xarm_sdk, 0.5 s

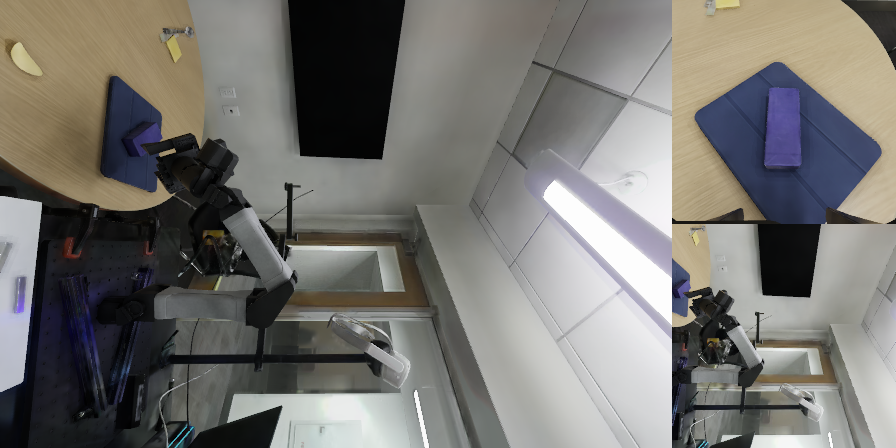R 350 -18 107, 52 -52 -68, -69 -72 2, 70. Camera 151 629 532, 7 -100 3, 1 3 100
arm.set_servo_cartesian([350.2, -17.5, 107.2, 178.7, -47.3, -42.7])
arm.set_gripper_position(809)

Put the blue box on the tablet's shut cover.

arm.set_servo_cartesian([353.5, -21.6, 127.6, 181.3, -50.4, -46.3])
arm.set_gripper_position(808)
